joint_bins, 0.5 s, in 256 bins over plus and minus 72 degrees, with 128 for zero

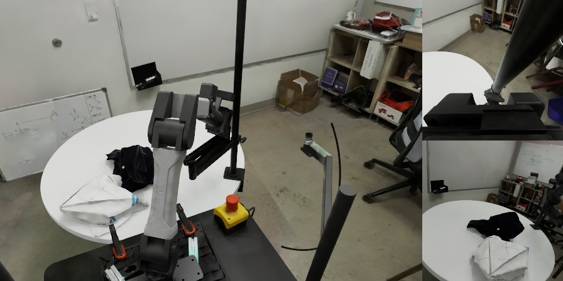R joints -37 123 94 -14 19 11, 411 -369 223, 35 -67 -65, -85 -52 8, 19. Camera -391 38 847, 74 -33 -58, -41 -91 0

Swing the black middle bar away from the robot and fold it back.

128 127 128 127 128 134 0
